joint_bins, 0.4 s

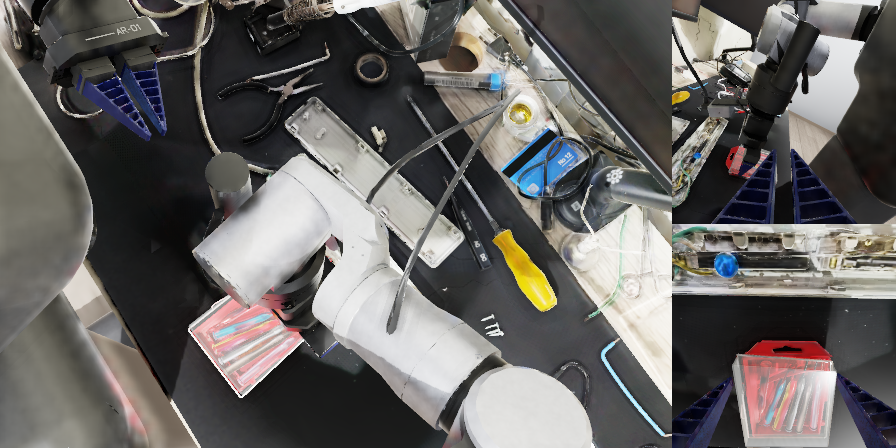R joints -76 -34 91 -114 -65 73 5, 207 -45 33, 0 0 -100, 12 -99 0, 102. L joints -47 85 -98 -103 16 -68 39, 193 136 224, 0 -100 0, -86 0 50, 16. Camera 176 -200 951, 14 21 -97, 82 -57 0

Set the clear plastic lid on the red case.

117 119 117 108 115 139 136 255 128 128 128 128 128 128 128 40
